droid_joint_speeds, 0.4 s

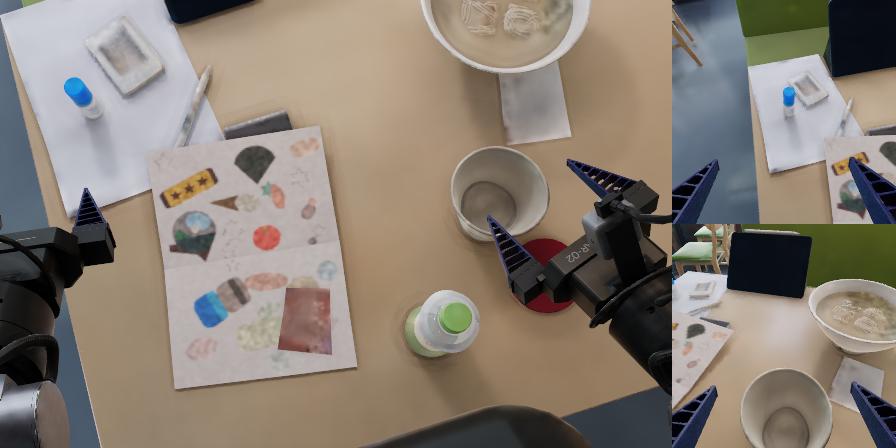R joints 40 -36 -3 -138 -52 19 -112, 310 -265 183, 88 28 -37, 30 -95 1, 103. L joints -9 9 8 -137 16 84 92, 442 221 233, 80 -13 -58, -16 -99 0, 103. Camera 172 -5 1021, 20 -6 -98, -30 -95 0

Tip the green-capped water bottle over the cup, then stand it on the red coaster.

[0.34, -1.04, 0.60, 0.33, 0.24, -1.48, 0.36, 0.00, 0.00, 0.00, 0.00, 0.00, 0.00, 0.00, 0.00, 0.00]
